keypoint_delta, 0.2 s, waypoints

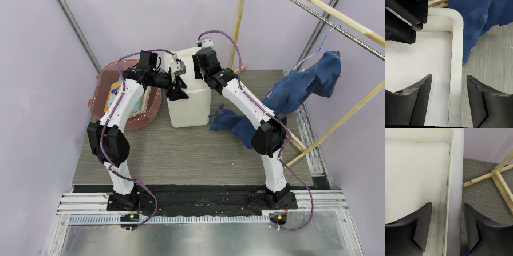R 37 688 693, -13 43 90, 99 -4 16, 48. L -42 686 567, 91 41 13, 13 2 -99, 47. Camera 956, -2 87 49, 100 2 0

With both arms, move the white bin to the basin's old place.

R500486501499496503509499501 L499487495499503492497509500
